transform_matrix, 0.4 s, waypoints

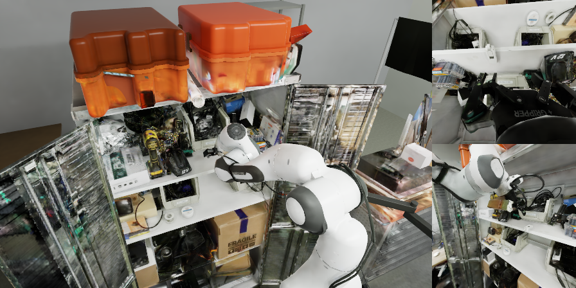R 683 -9 86, 64 -11 -76, 17 99 0, 90. Camera -259 491 868, 73 -38 -56, -46 -89 0
matrix: -0.746 0.172 0.643 0.683 0.132 0.985 -0.110 -0.009 -0.652 0.003 -0.758 0.086; gripper: 0.090

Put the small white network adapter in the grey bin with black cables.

matrix: -0.789 0.129 0.600 0.676 0.103 0.992 -0.078 -0.071 -0.605 0.001 -0.796 0.034; gripper: 0.056
